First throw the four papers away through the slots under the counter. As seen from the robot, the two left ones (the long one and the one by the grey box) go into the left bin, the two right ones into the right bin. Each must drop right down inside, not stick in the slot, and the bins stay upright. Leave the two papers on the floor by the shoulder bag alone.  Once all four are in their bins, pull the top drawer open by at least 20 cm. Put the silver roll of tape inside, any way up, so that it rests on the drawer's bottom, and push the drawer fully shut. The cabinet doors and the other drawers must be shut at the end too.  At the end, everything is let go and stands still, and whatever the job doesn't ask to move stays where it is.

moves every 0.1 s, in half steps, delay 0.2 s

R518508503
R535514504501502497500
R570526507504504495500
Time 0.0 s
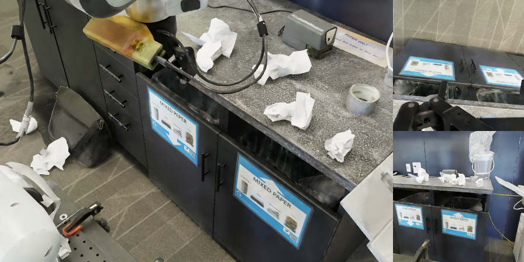C544 R484622408504599517420493559088e402552307

R599536508505504492500
R632550508505504490500
R654560511505504490500
R670566513504504488500
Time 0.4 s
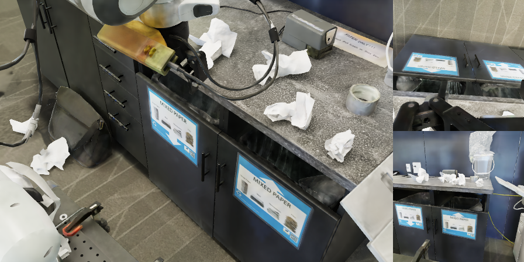C544 R490624409505598519421493561088e404550309

R680568514504504488500
R686566517504504488500
R689566520504504488500
R688564523506504487500
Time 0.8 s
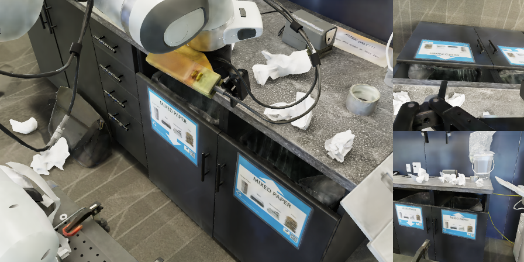C544 R510634410511597523423494564088e414546319

R687564526506504487500
R689564525506504487500
R689566525506504487500
R684562525506504487500
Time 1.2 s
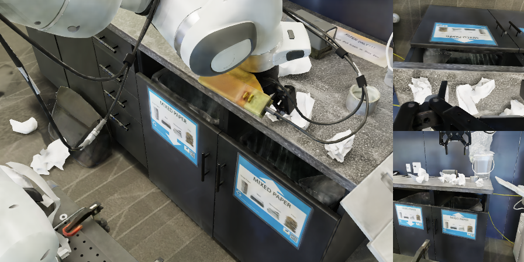C544 R538645413519595526426497567088e432545335

R679560524506504487500
R662554523504504488500
R649548521505502490500
R625538520504500491500
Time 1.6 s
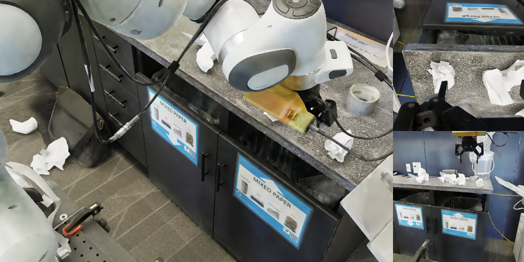C544 R562654415525592529429498570088e447549349

R608530519504500491500
R586520518502500492500
R569514516503498493500
R547506516504498495500
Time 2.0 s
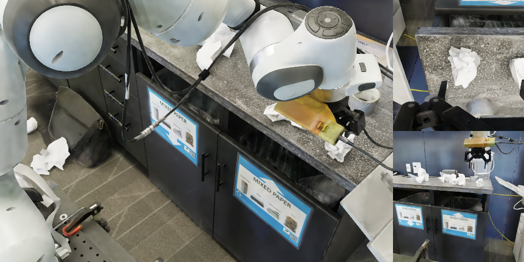C544 R578661416529591529430499572088e458555358

R532502511504496495500
R521498508
R516496507
R513494506
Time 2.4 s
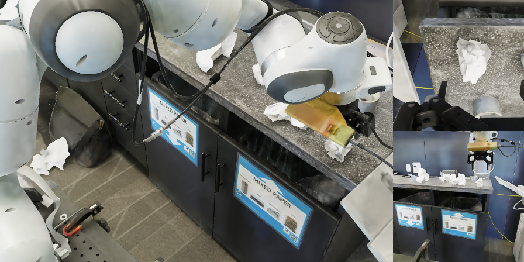C544 R583663417530591530431499572088e462558361

R513494506
R512496504
R508500502
R504502502
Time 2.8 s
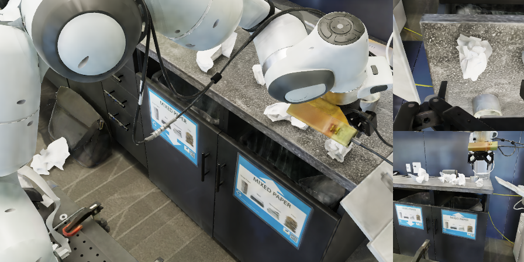C544 R584662418531590531430499572088e463559361

R501502502
hold
hold
hold
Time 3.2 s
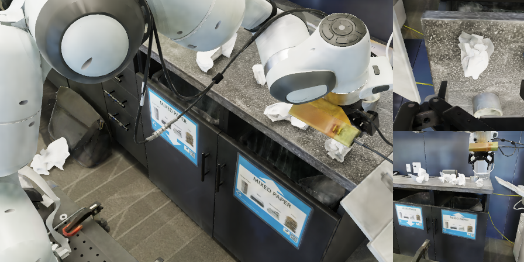C544 R585662418531590531430500571088e464559361

hold
R500512500
R501528502500496500500
R500548504500492500500
R502566503498490501500
R505572504498490501500
R507574507500490500500
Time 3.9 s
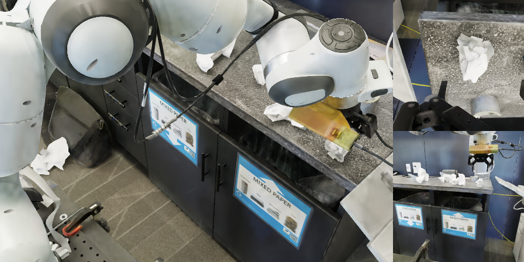C544 R585666419530590532428499569088e465561362

R511564510499492498500
R513556513
R514544515
R515538517
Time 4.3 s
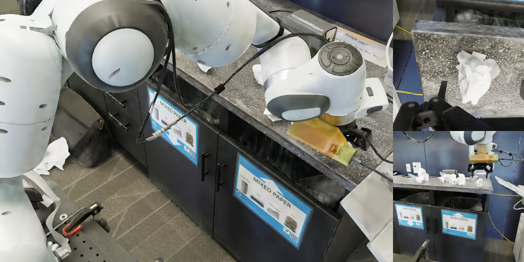C544 R585677419528590533425499566088e470565363

R514530515
R515524512
R511514507
R508508505
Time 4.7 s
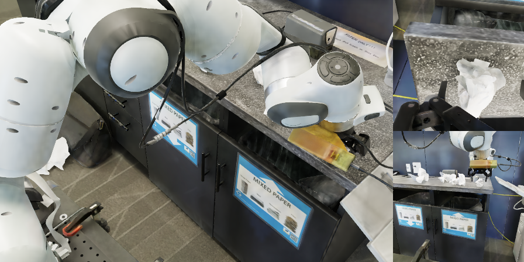C544 R586682421528590533425500566088e473568365

R505502504500498500460
R504500502500498500460
R502498503500500500460
R501500502500500500460
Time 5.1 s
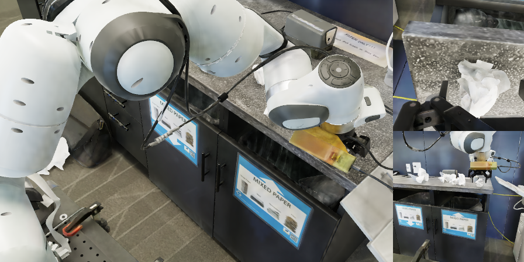C544 R587684422529590533424500565082e474569366

R498500501500500500460
R498502501501500502460
R498502501501500502460
R498502501500500500460
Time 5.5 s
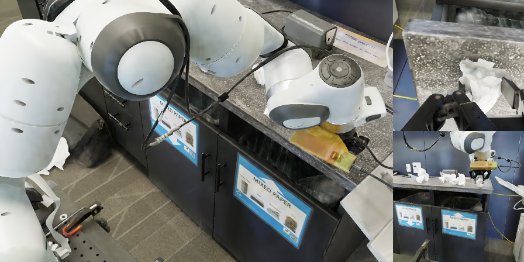C544 R588684422529590533424500565048e474570366

R500500500500500500460
R500500500500500500460
hold
hold
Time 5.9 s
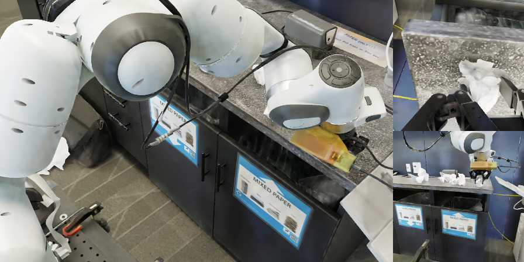C544 R588684422529590533424500565046e474569366

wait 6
R496480498
R493460497
R488432496501502497490
R480410491500504493490
R471394487499506491490
R461392482498508489490
R457394479498510489490
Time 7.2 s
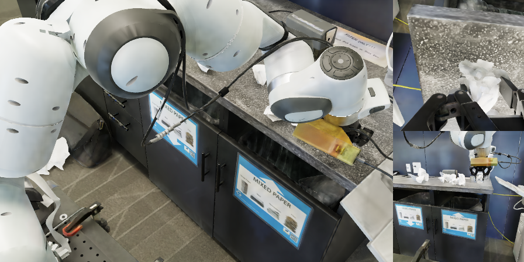C544 R589676423532588535424501565046e472567365

R455396476499512487490
R454402474500512484490
R451406474500514484490
R439420469500514484490
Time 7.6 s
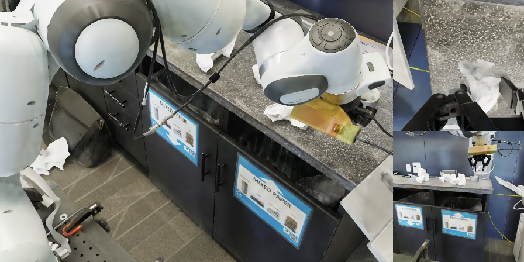C544 R588662423538586535426506567046e465561362

R429432468500514484490
R420454465501514486490
R415472465504514488490
R413486464505512490490
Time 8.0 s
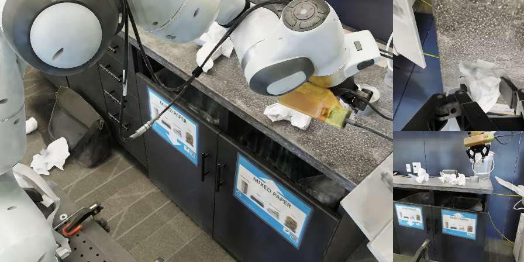C544 R584649421549581532430514570046e456554358

R414494466508510490490
R412498467511510491490
R413498469514508492490
R406504473517506497490
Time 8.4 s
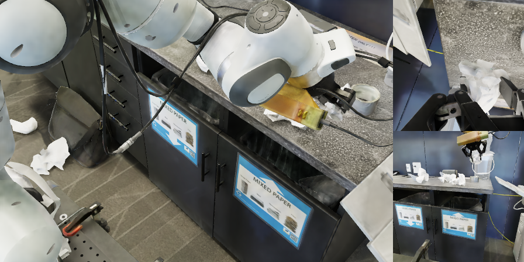C544 R576646418556577530435519574046e449550353

R400510475519504500490
R396526484517502504490
R396540491516500507490
R405566506512498512490
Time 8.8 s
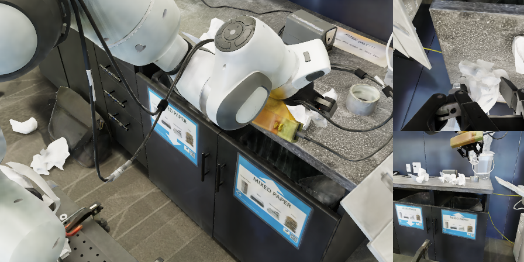C544 R567647414560573532437518576046e445548348

R417580518510498513490
R438568517508496514490
R449586524508496516490
R456602527508496521490
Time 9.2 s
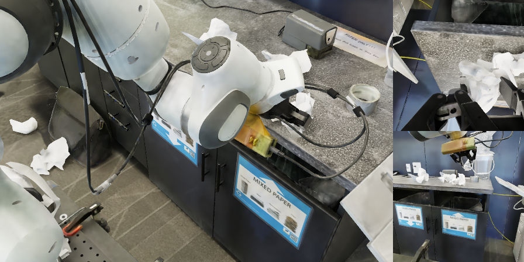C544 R555656416556574536435513575046e445547346

R457620538507496524490
R458630549506494525490
R457630557509496515490
R468596548510498508490
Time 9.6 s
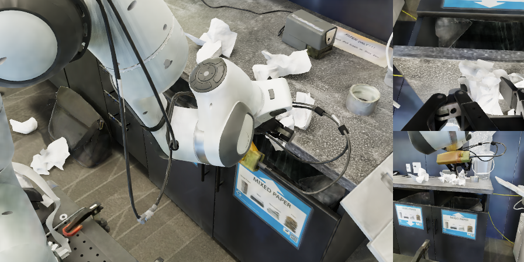C544 R548670418548579538432506573046e452551350

R467600546511500498490
R466606544511500491490
R461618543511500487490
R454632540511500487490
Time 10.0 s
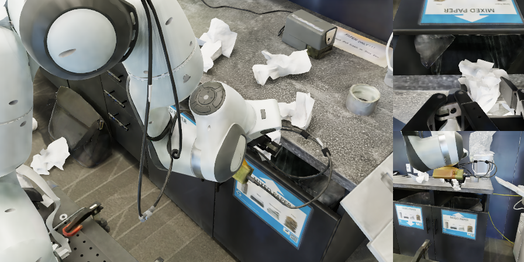C544 R544686426545579543431499573046e461558362

R456634536509500485490
R469622538511500484490
R481608542511500484490
R499586552511498484490
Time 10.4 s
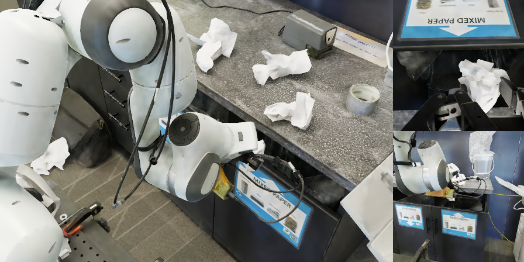C544 R536704431549573547432499574046e466573380

R513568560512498485490
R533542565512498485490
R545522566512498485490
R553508564512498488490
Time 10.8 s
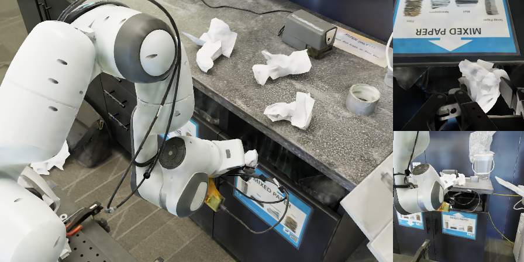C544 R535718437554568549433500574046e468590393

R555498563512498488490
R554496561512498488490
R554498558512498488490
R553504556512498488490
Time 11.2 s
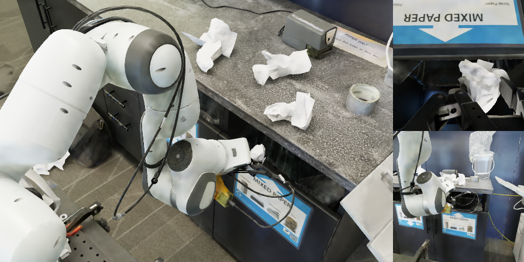C544 R543720446558562553432500574046e470598396

R553508556513498487490
R553512556515498486490
R554512558515498486490
R554514558515498486490
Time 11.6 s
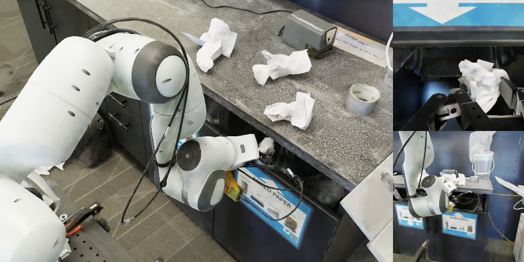C544 R549720452561557555432501574046e471604397

R554516561516498483490
R554516561516498483490
R552516562516496483490
R552514562516496483490
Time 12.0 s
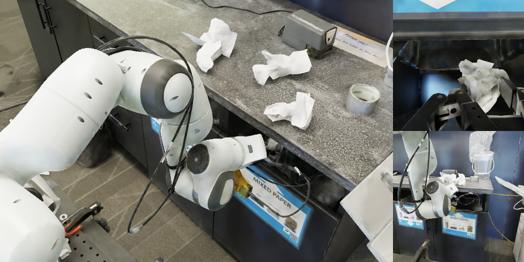C544 R558723459565550558433500574046e474615398

R554512561516496483490
R547510553514498484490
R539508549513498487490
R525506536508498490490
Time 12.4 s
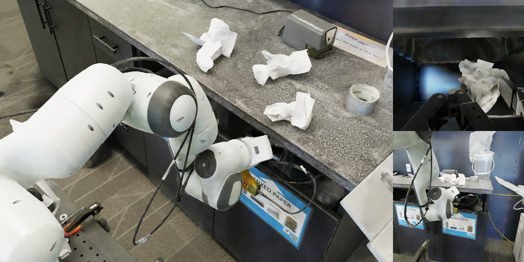C544 R566725466567542561433500574046e475626398

R513502529506496494490
R505500520502496496540
R503496517502498499540
R499496514502498499540
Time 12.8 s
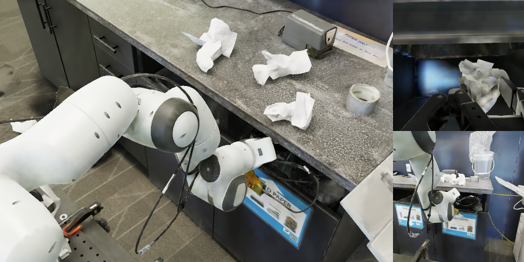C544 R569727469569536563433500574046e476634397

R498496513500498500535
R497498511500498500527
R497502507498498501518
R499504503498498501510
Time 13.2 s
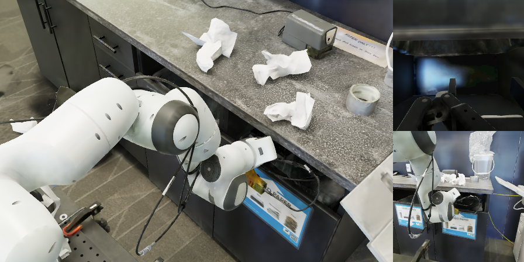C544 R570726471569535563433500574074e476635396

hold
hold
hold
hold
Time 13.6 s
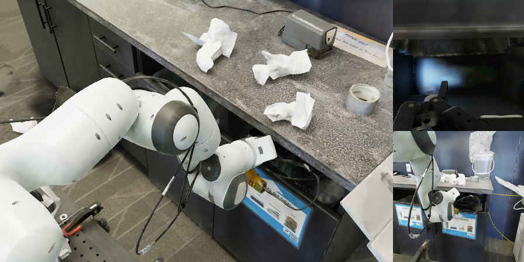C544 R570726471569535563432500574088e476635396

hold
hold
hold
hold
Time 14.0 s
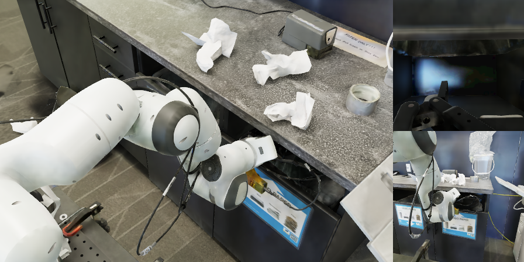C544 R570726471568536564432500573088e477635396

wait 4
R485496488498500504500
R473494475493500507500
R450490453488500515500
R430482435482502520500
R413470420481502523500
R402462412480502524500
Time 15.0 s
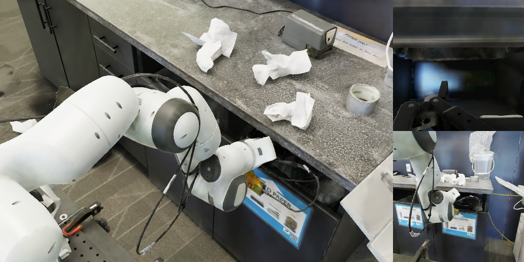C544 R567728469567539563431501573088e477632396

R393454406480502524500
R391450403481504523500
R390442401485504521500
R391438403485504518500
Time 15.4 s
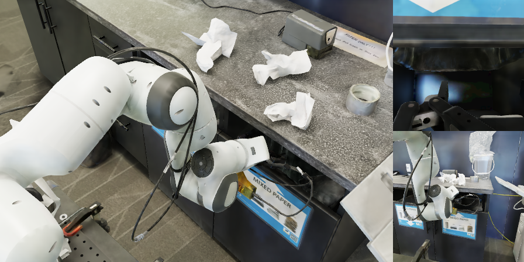C544 R558726460563551559431501572088e476617397

R399430407487504517500
R407426414489504513500
R422410423490504511500
R435400432492506510500
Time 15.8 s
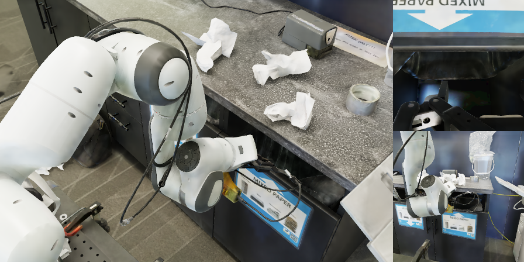C544 R546720450559559555431500573088e472601395

R454374444494508506500
R465356451493510504500
R477334455492512502500
R481320458492514502500
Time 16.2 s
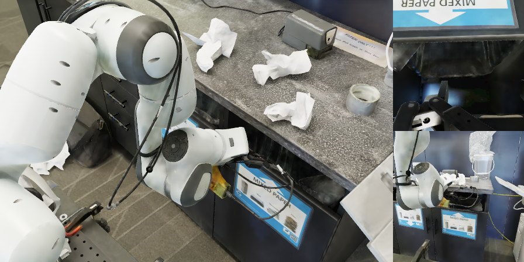C544 R539708445557562554432498574088e467586391

R486324462491518505500
R488334465493518507500
R494360471494520509500
R500382477495520510500
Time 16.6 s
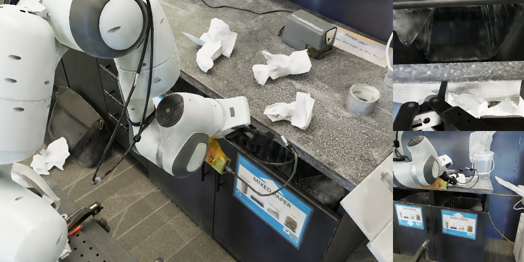C544 R540685444560563549436500577088e457567381

R507410484493518511500
R514428492493518511500
R515446498495514510500
R514458501497512507500
